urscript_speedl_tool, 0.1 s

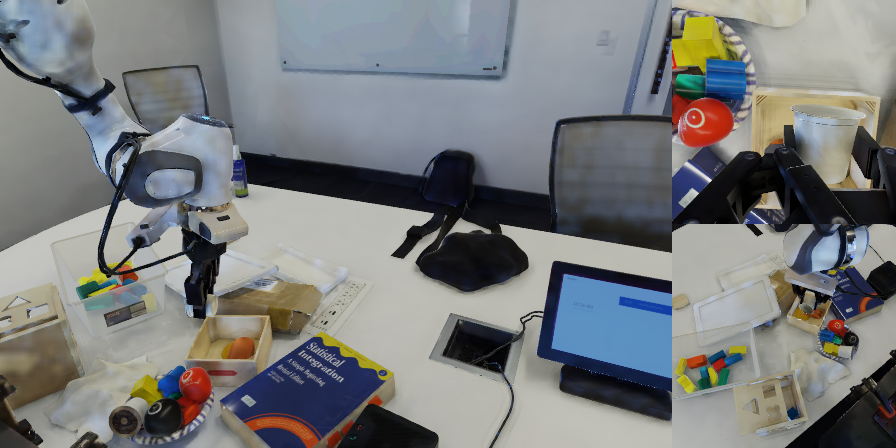R -261 490 679, -17 99 -2, 2 3 100, 46. Camera 631, -1 44 90, 100 3 0

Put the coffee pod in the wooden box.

speedl(in_tool([-0.049, -0.015, 0.159, 0.02, -0.02, 0.01]), a=5)
rq_move(238)
